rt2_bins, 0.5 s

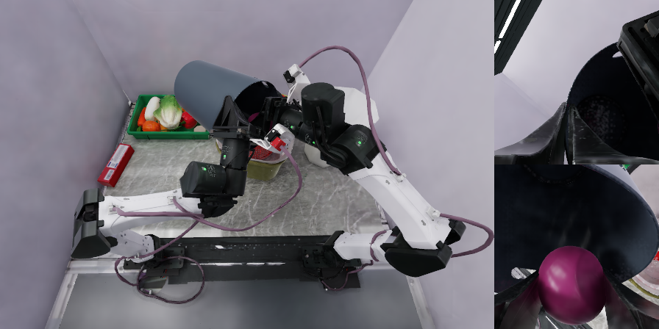R 268 -40 417, 70 63 -33, 50 -76 -41, 61. L 241 29 516, 86 -16 48, 29 -63 -72, 5. Camera -124 6 864, 51 -2 -86, -1 -100 2

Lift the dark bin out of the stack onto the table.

0 139 139 124 128 128 128 195 128 130 128 127 129 129 255
